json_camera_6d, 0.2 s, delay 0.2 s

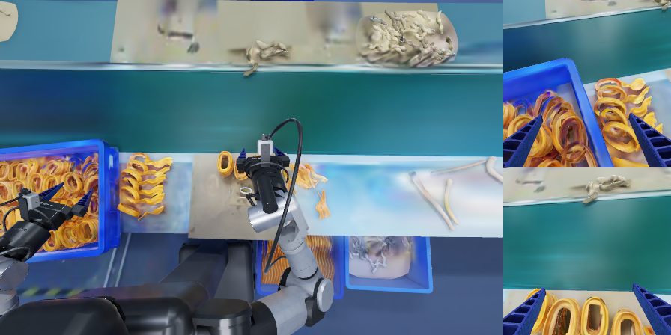R 27 -63 765, -13 -65 75, 99 -7 11, 103. L -595 70 750, 18 -71 68, 98 21 -4, 103. Camera 970, 0 -15 -99
{"right": {"position": [0.027, -0.063, 0.765], "rotation": [0.017, -0.755, -0.655, 0.992, -0.070, 0.107], "gripper": 0.103}, "left": {"position": [-0.595, 0.070, 0.750], "rotation": [0.111, -0.672, -0.732, 0.978, 0.206, -0.042], "gripper": 0.103}}

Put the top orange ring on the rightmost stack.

{"right": {"position": [0.015, -0.049, 0.775], "rotation": [0.388, -0.783, -0.486, 0.921, 0.348, 0.175], "gripper": 0.103}, "left": {"position": [-0.595, 0.070, 0.750], "rotation": [0.111, -0.672, -0.732, 0.978, 0.206, -0.042], "gripper": 0.103}}
